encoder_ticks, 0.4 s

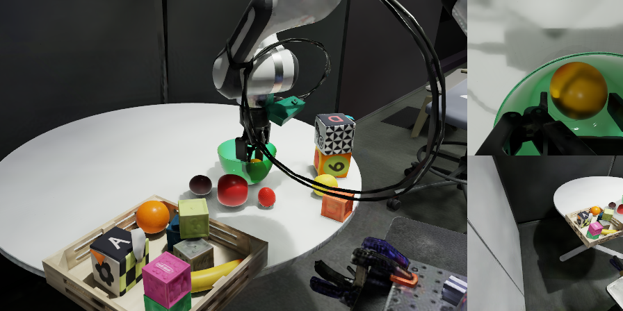R joints -29 50 -6 -93 10 143 -39, 561 -384 45, 0 0 -100, 2 100 0, 66. Camera 102 525 570, 44 -78 -44, -87 -49 0
1722,2611,1974,987,2158,3675,1604,66

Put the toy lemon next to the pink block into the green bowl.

1731,2520,1963,904,2154,3666,1626,66
